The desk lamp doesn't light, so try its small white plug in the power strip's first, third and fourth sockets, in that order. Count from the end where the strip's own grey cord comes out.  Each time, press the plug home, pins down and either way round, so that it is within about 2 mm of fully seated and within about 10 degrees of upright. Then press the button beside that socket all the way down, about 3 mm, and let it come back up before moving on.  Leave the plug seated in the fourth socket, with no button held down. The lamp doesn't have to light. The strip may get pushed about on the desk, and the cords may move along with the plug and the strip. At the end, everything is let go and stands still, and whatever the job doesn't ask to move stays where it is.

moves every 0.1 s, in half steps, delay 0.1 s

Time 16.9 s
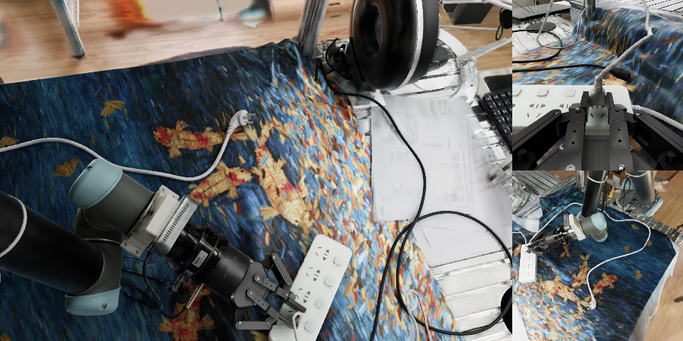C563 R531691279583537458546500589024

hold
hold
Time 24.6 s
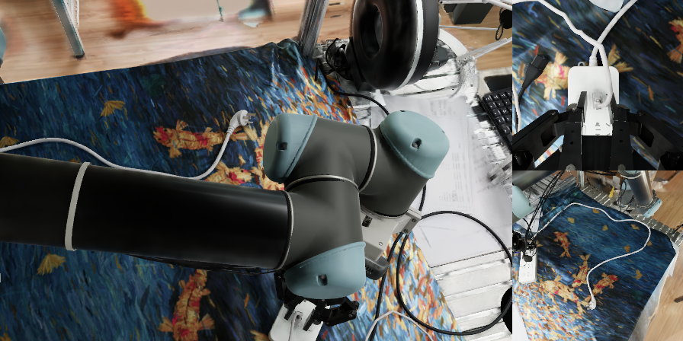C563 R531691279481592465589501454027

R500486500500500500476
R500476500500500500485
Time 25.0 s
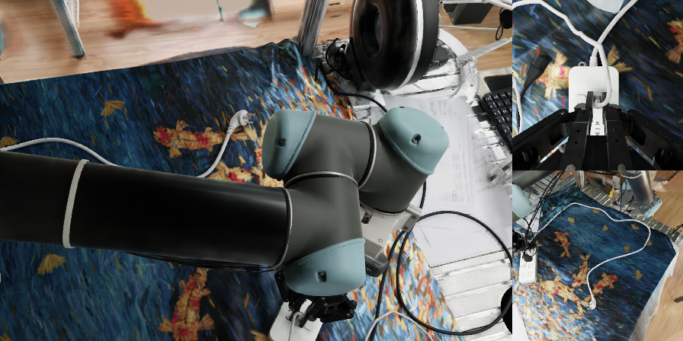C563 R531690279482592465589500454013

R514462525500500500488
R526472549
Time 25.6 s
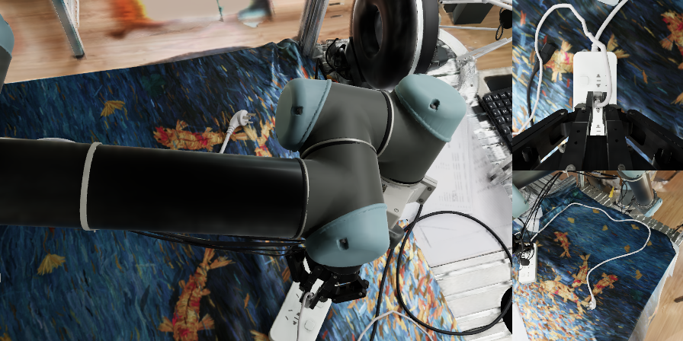C563 R535684287482592465589500454013

R537512576
R525514553
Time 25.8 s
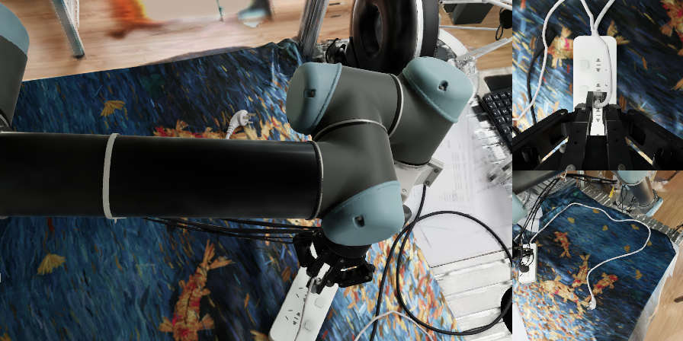C563 R538684293482592465589500454013

R516516534
R509514519
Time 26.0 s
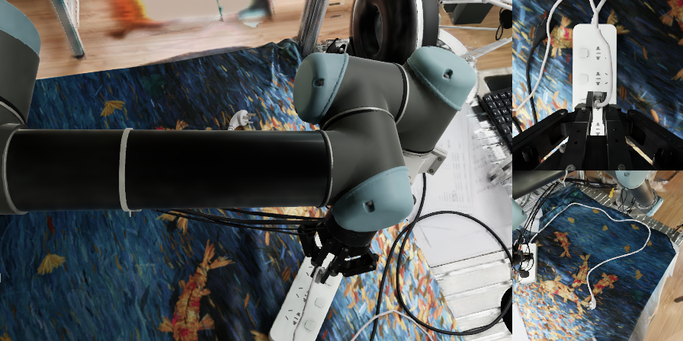C563 R539684296482592465589500454013

R505510509
R501508504
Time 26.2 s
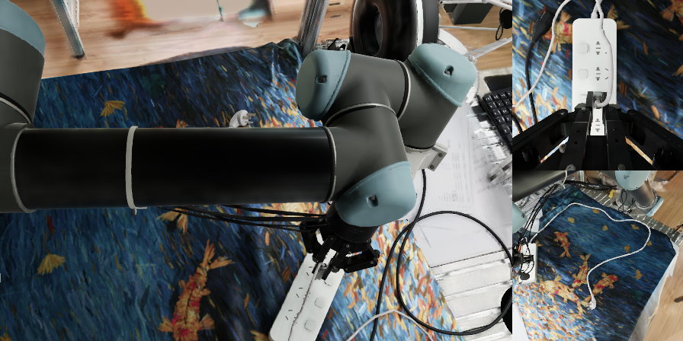C563 R540685297482592465589500454013

R501506502
R500506500
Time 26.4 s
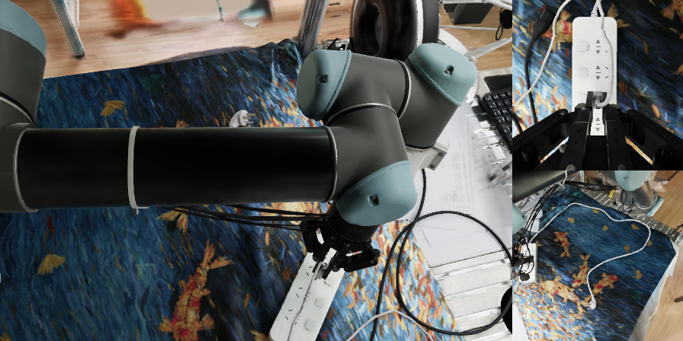C563 R540685297482592465589500454013

R500504500
hold
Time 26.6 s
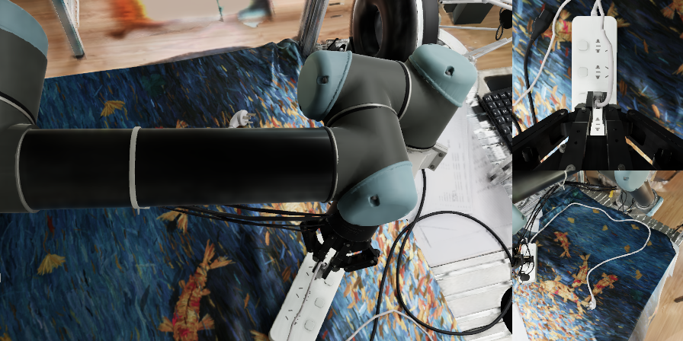C563 R540686298482592465589500454013

hold
hold
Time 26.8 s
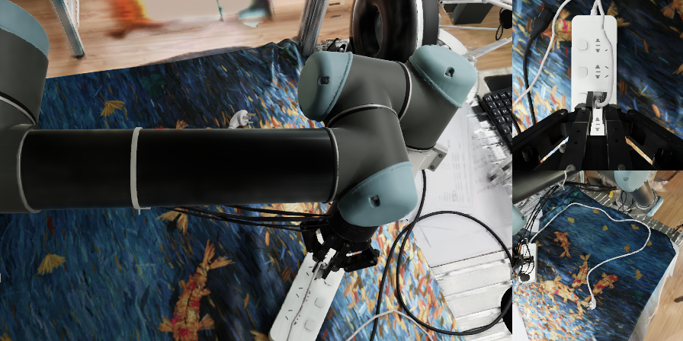C563 R540686298482592465589500454013

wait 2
R500502500
R500504500
R500508500
R500510500
R500512500
R500512500
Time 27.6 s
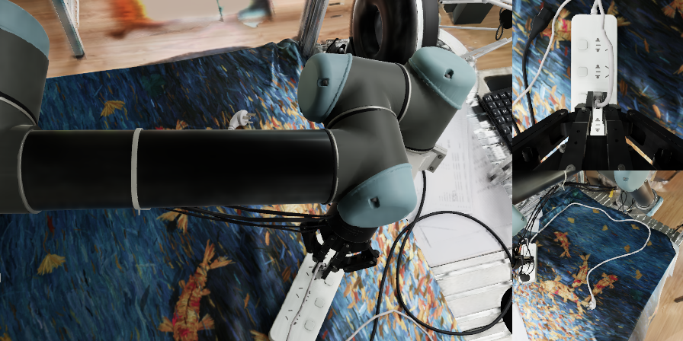C563 R540687298482592465589500454013

R500512500
R500512500
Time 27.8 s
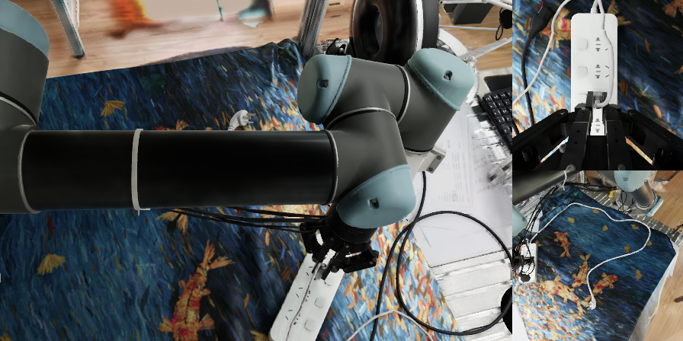C563 R540687298482592465589500454013

R500514500
R500516500
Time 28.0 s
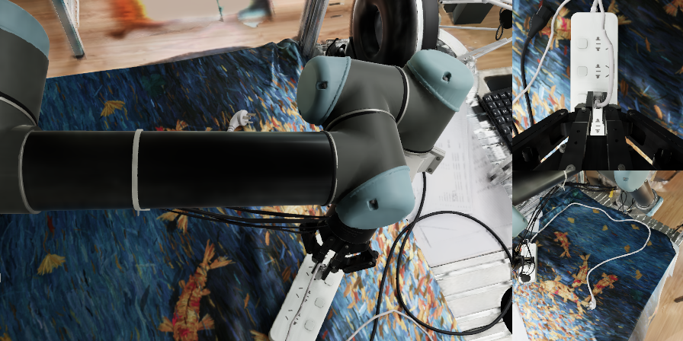C563 R540688298482592465589500454013

R498516501
R498518501
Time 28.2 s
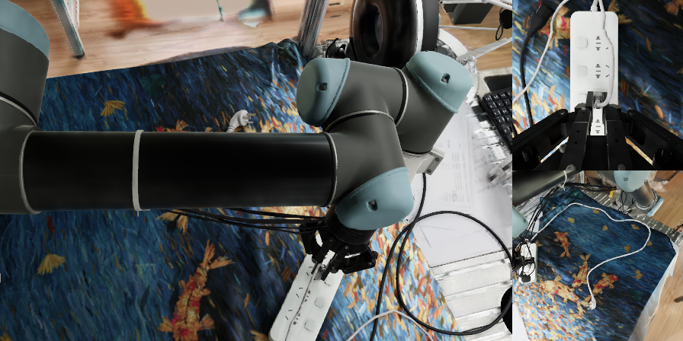C563 R540689298482592465589500454013

R498518501
R500518500
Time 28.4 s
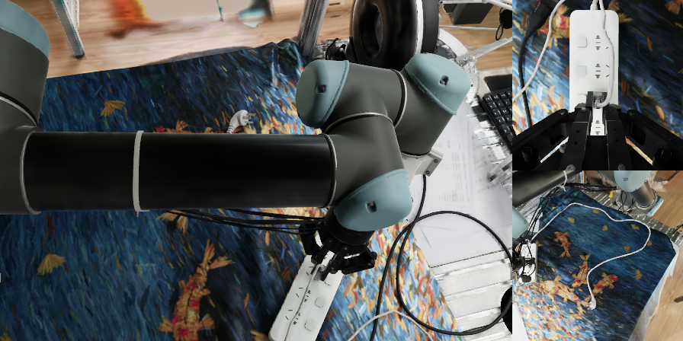C563 R540690298482592465589500454013

R500514500
R500510500
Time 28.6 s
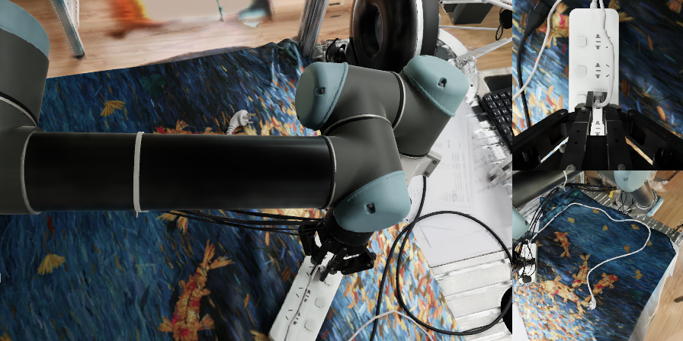C563 R540690298482592465589500454013

R500506500
R500506500
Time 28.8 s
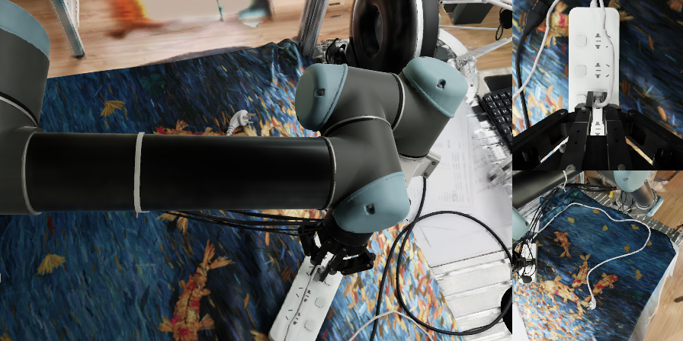C563 R540691298482592465589500454013

R500506500
R498506501
R498506501
R500500500
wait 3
R500502500500500500524
R500504500500500500524
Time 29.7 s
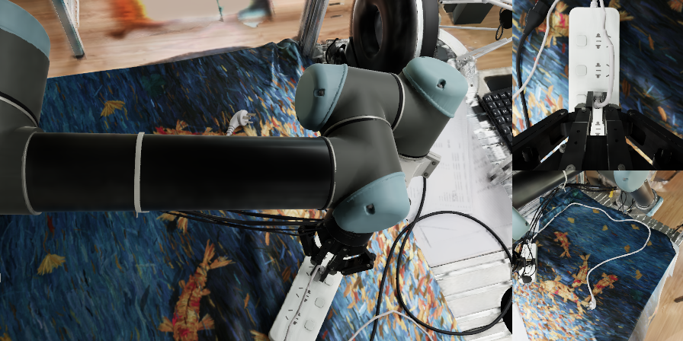C563 R540691298482592465589500454013

R499504498502500506524
R496504495506500510524
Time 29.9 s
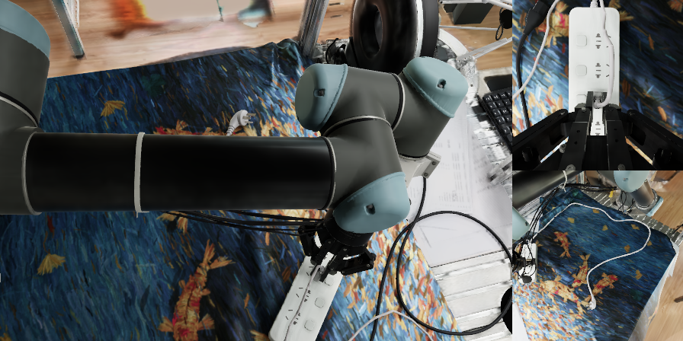C563 R540691298482592465589500454015

R496506495508500512519
R497506497506500510505
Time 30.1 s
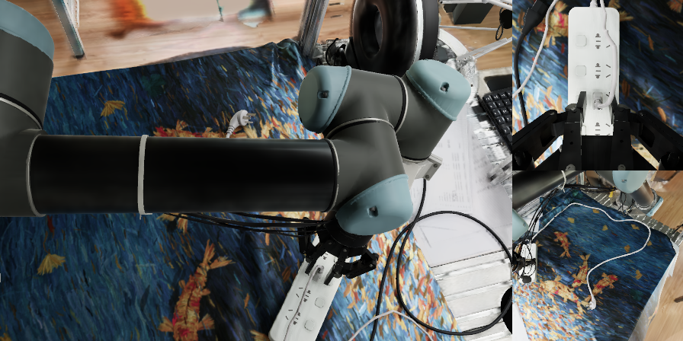C563 R540691297480592466589502454034

R497510497504500507500
R499510498
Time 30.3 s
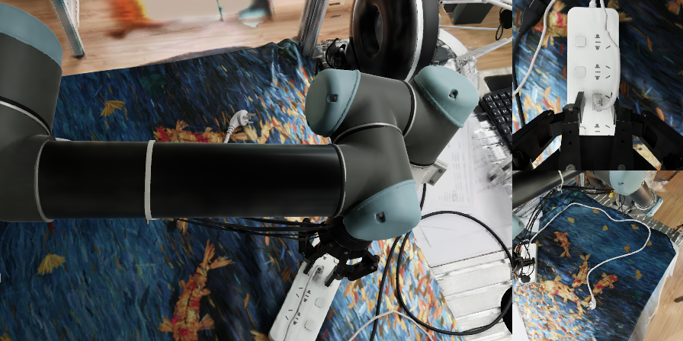C563 R540692297477592468589506454037

R500512500
R500512500
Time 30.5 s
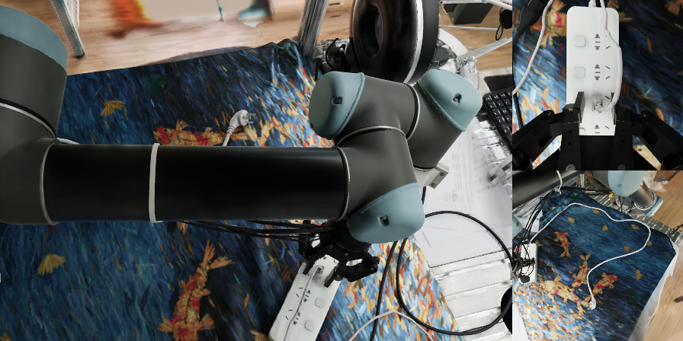C563 R540692297477592468589506454037

R500510500
R500508500
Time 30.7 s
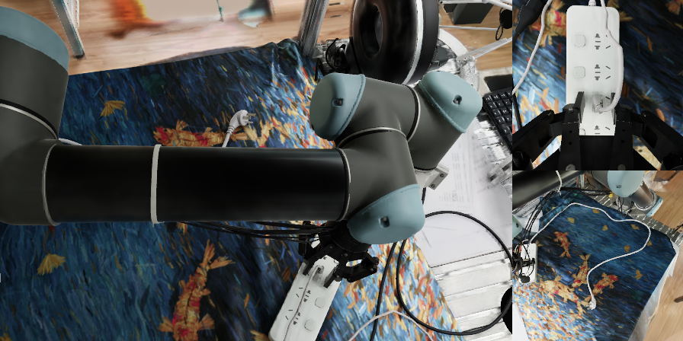C563 R540693297476592468589507454037

R500506500
R500506500
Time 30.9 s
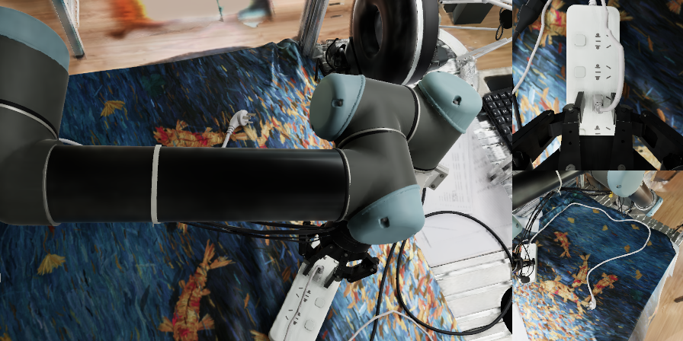C563 R540693297477592468589507454036

R500506500
R500506500
R500506500
R498506501
R501494504498500494500
R502482506494502487500
R502482506494502487500
R502484506495502488500
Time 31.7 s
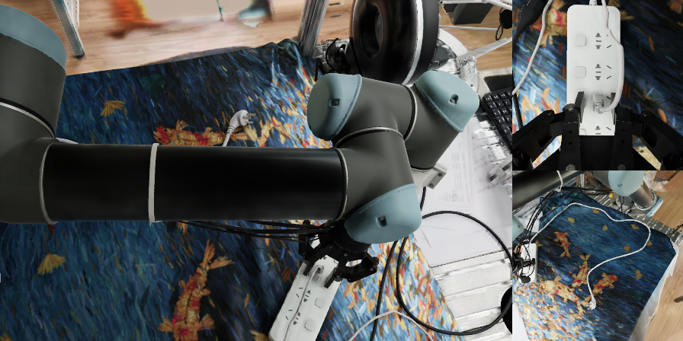C563 R540693297479592467589504454036

R501486504496500493488
R500490503499500496488
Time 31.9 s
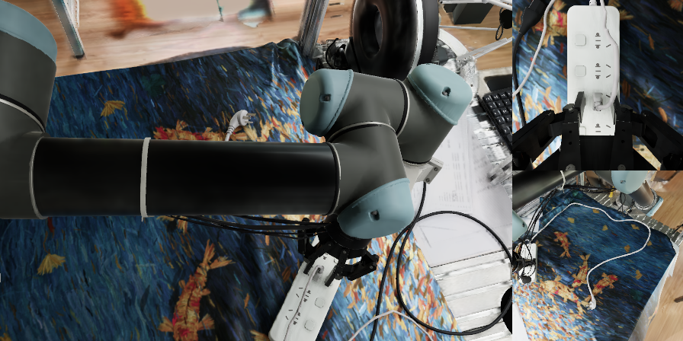C563 R540692297480592466589502454036

R500494503499500498464
R501496502499500498464
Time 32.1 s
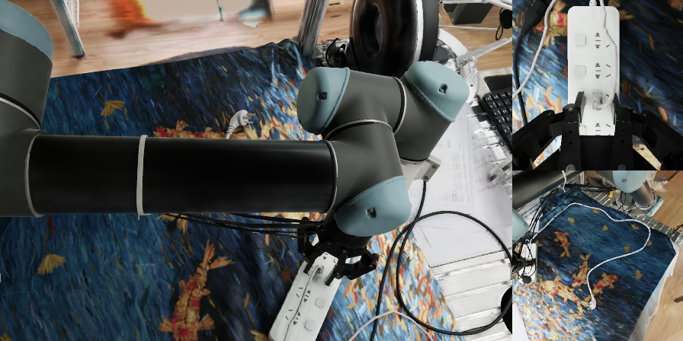C563 R540692297481592466589501454033

R501492502499500498471
R501490502499500498476
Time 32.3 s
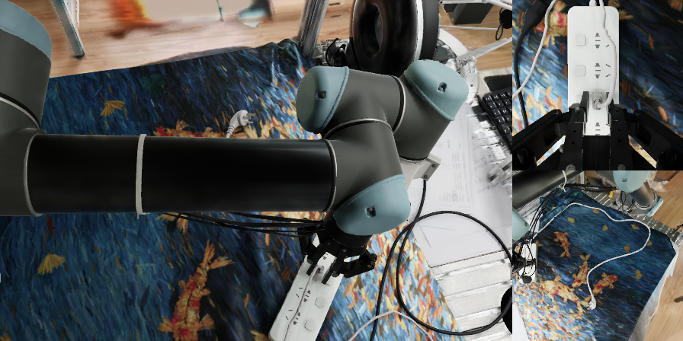C563 R540691298481592465589501454020

R500480500500500500485
R500470500500500500488
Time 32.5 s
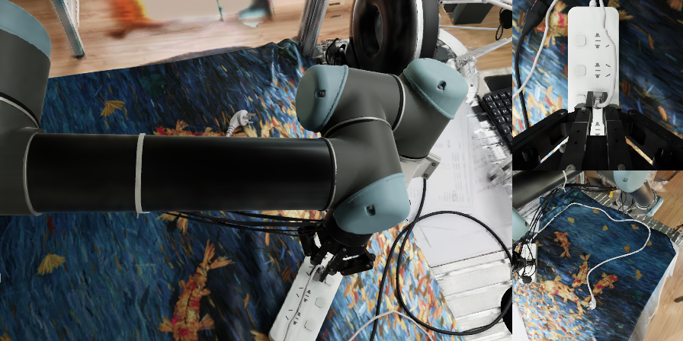C563 R540691298481592465589500454013

R505464509500500500488
R510460518500500500488
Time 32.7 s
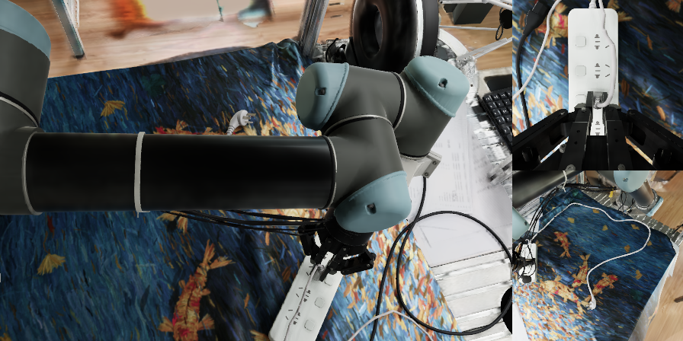C563 R540690298481592465589500454013

R520470535
R527482553
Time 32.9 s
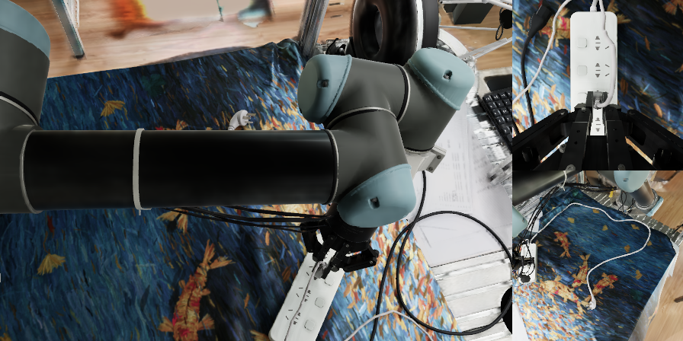C563 R541686299482592465589500454013

R527496556
R527504553
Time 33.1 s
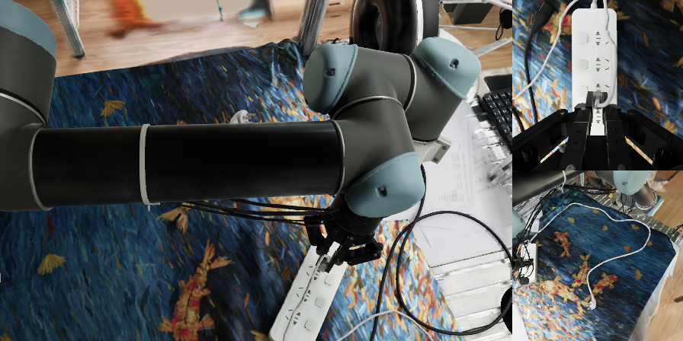C563 R542685301482592465589500454013

R518510540
R512512526
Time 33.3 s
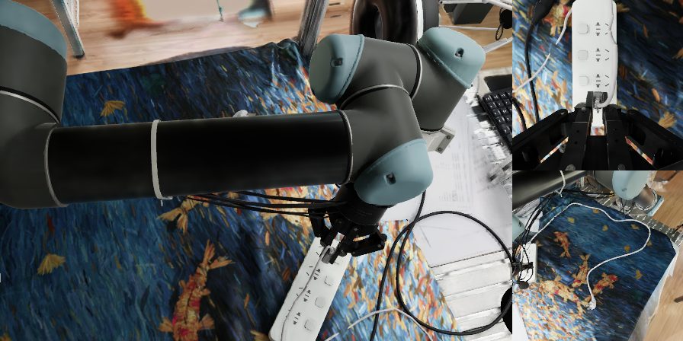C563 R544685304482592465589500454013

R507510515
R504508507
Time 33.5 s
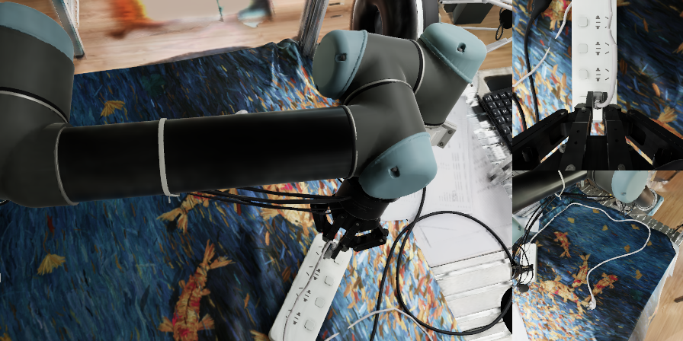C563 R545686306482592465589500454013

R501506504
R500506503
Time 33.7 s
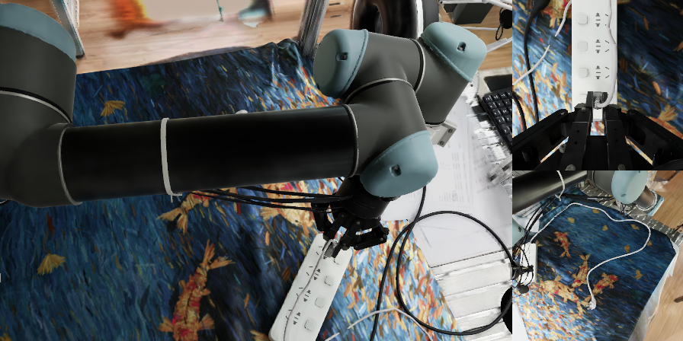C563 R545686307482592465589500454013

R498506501
R500506500
hold
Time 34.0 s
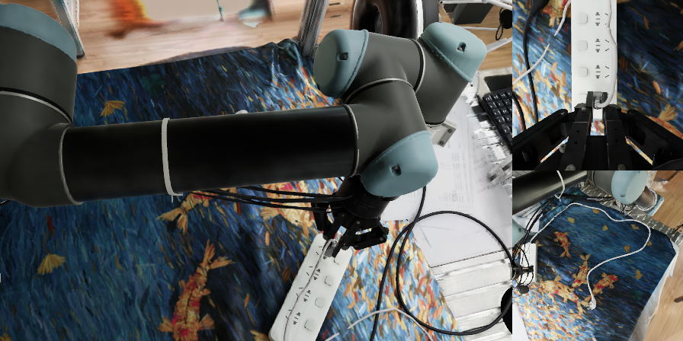C563 R545686307482592465589500454013

hold
hold
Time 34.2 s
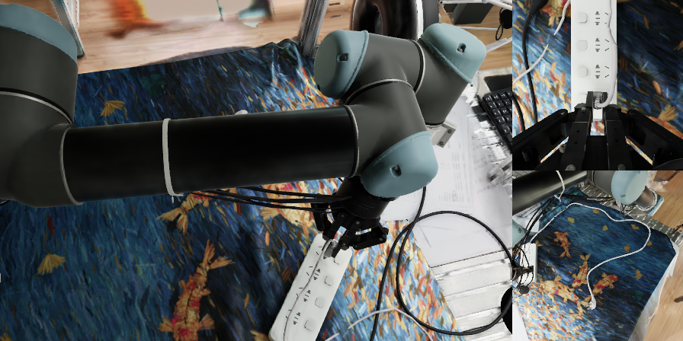C563 R545686307481592465589500454013

R500502500
R500504500
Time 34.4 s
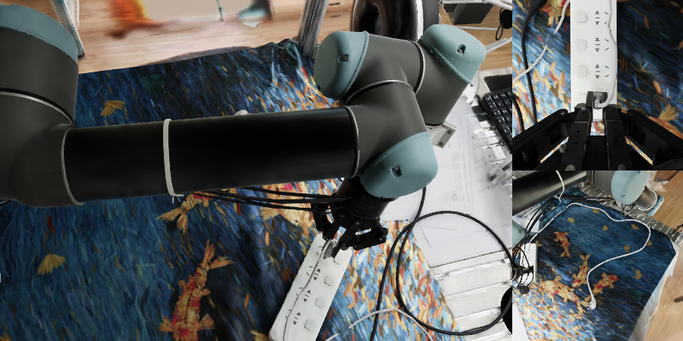C563 R545687307481592465589500454013

R500506500
R500508500
R499510498
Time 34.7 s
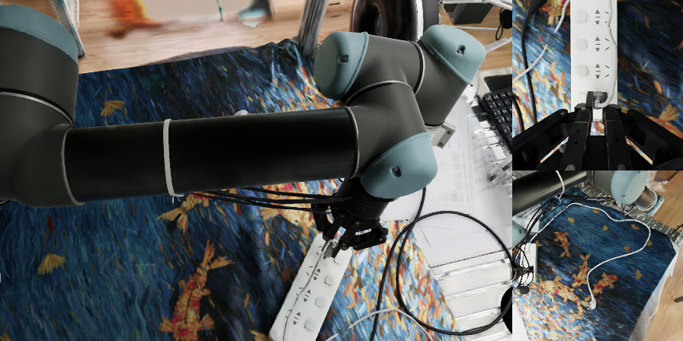C563 R545687307481592465589500454013

R499510498
R499510498
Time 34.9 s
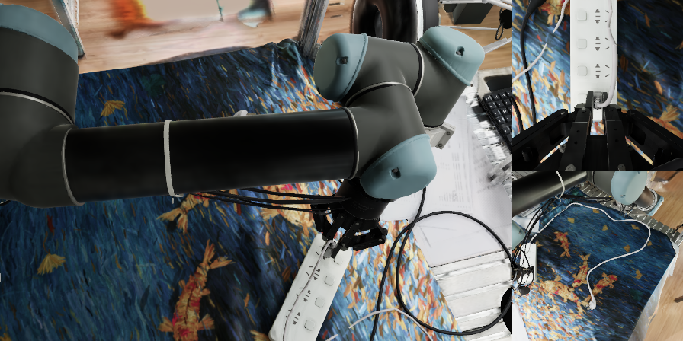C563 R545688307481592465589500454013

R500510500
R500510500
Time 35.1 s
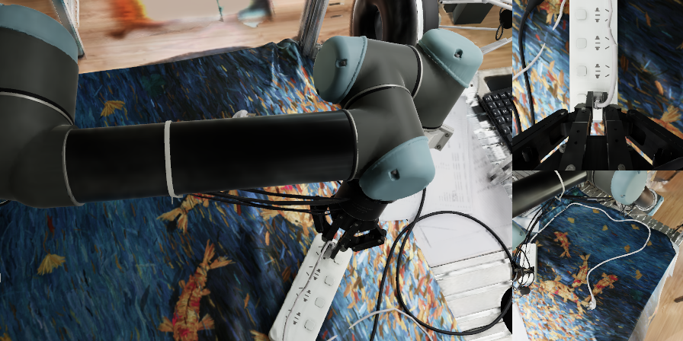C563 R545689307481592465589501454013

R500510500
R500512500
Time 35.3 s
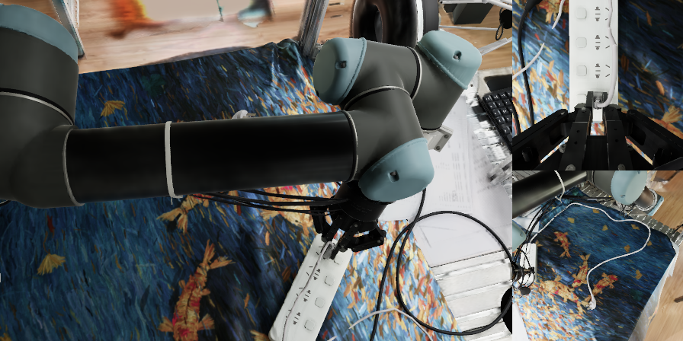C563 R545689307481592465589501454013

R500512500
R500514500
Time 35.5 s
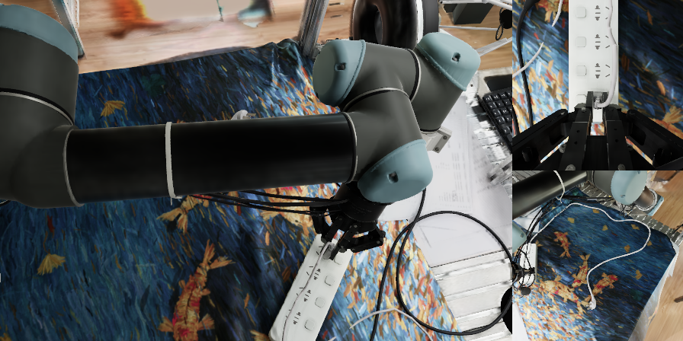C563 R545690307481592465589501454013

R500514500
R500510500
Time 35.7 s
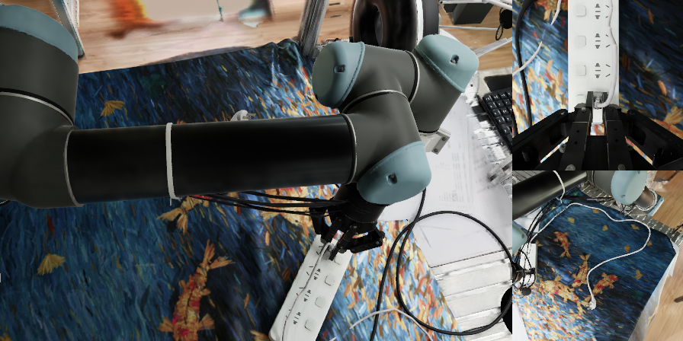C563 R545691307481592465589501454013

R500506500
R500506500
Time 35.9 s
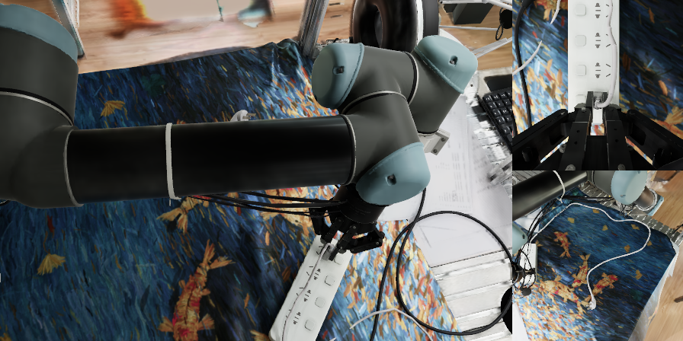C563 R545691307481592465589500454013

R500500500
hold
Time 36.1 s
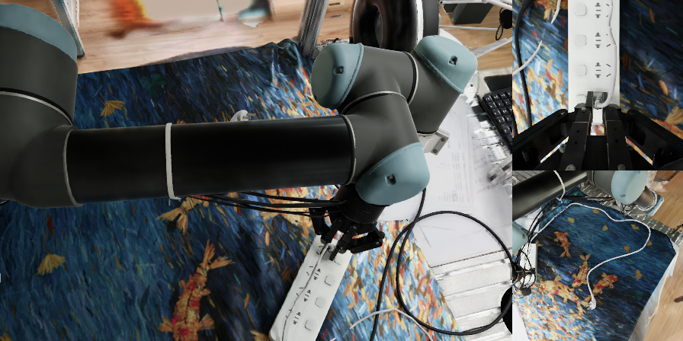C563 R545691307482592465589500454013

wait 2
R500502500500500500524
R500504500500500500524
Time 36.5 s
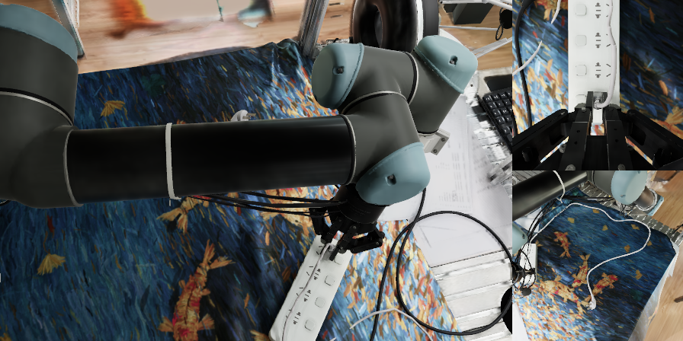C563 R545691307481592465589500454013

R499504498502500506524
R496504495508500512524
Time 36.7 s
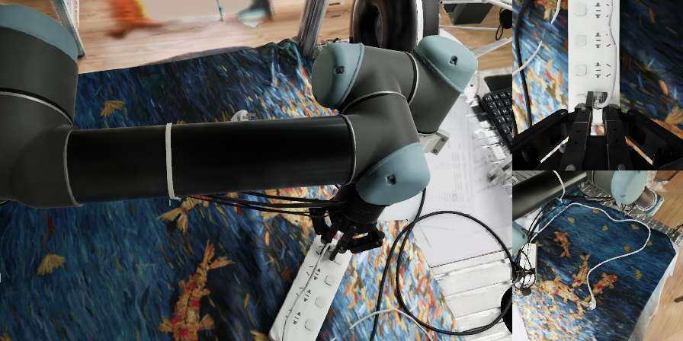C563 R545691307481592465589500454015

R496506495506500513519
R496506495506500510505
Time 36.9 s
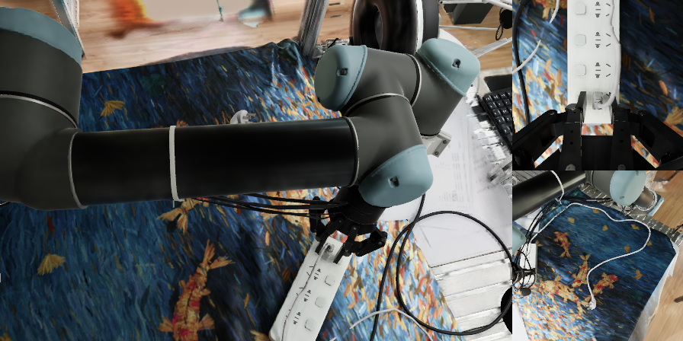C563 R545692307480592466589503454034

R497508497504500507500
R499510498
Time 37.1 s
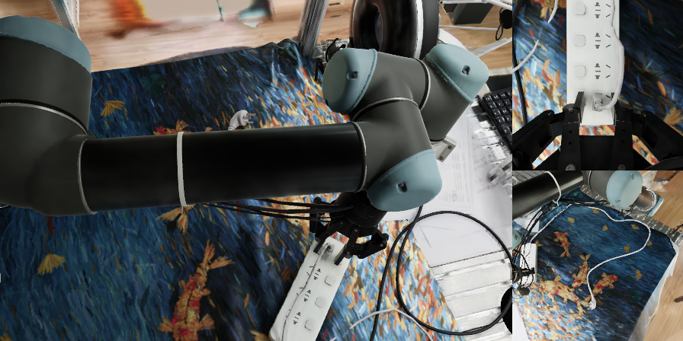C563 R545692307477592468588506454037

R499508498
R499506498
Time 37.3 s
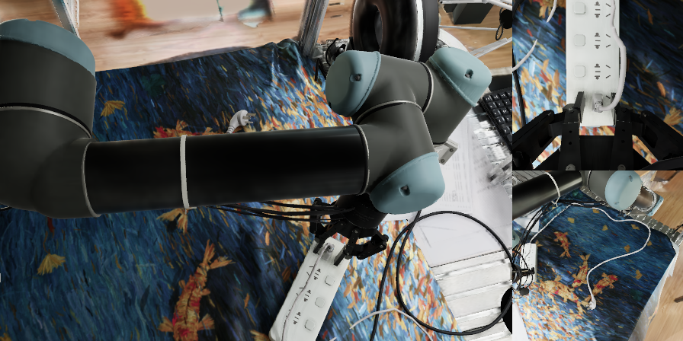C563 R545693306476592468588507454037

R499506498
R499504498
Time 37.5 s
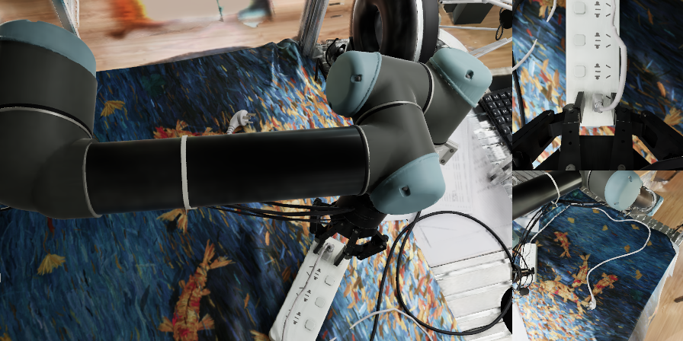C563 R545693306476592468588507454037

R499504498
R499504498
R499504498
R499504498
R500500500
R501496502497500497500
R502482509501500492508
R506468516502500487508
R509440532513500481515
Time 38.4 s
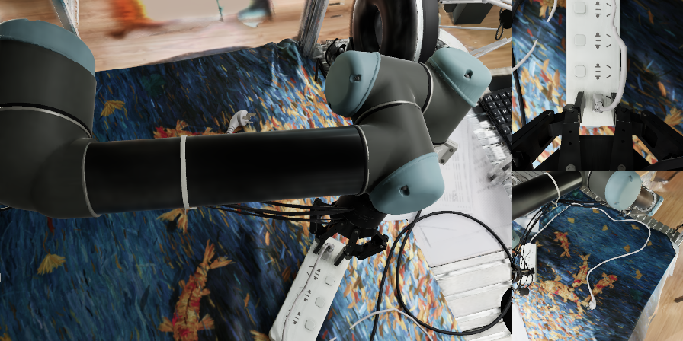C563 R545693307477592468588506454037

R514414546520502477514
R515392561532502473514
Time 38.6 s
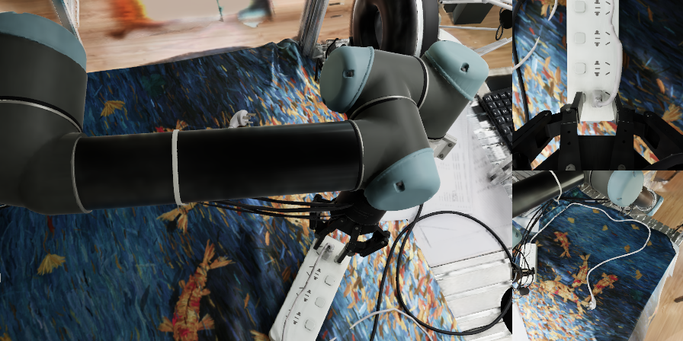C563 R546690308480593469589504454043

R519376571542502472511
R517376572545500472511
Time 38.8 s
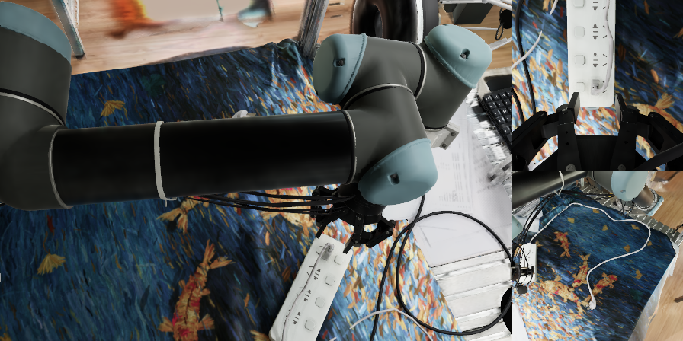C563 R547683313486596477588501453051

R518378569546500474508
R513398558539500477507
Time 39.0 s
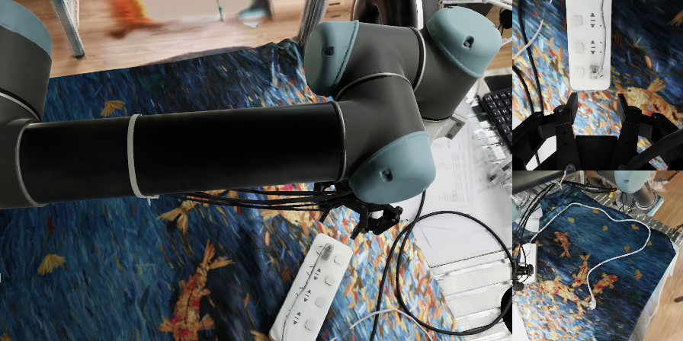C563 R548677316491598484588501453054

R511418546530500482505
R508444530519500489500
